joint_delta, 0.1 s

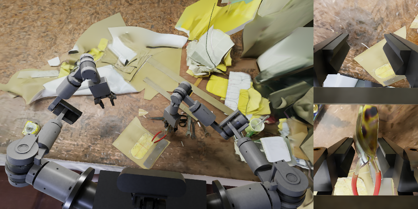R joints 155 -92 -126 -64 48 113 105, 364 -64 63, -9 3 -100, -69 -72 5, 29. L joints 32 75 -65 -92 -64 128 -90, 424 300 195, -15 -10 -98, 39 -92 3, 46. Camera -42 -5 1257, 42 2 -91, 10 -100 2

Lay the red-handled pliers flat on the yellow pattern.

R526385440572468448565488 L498498499501499500505499
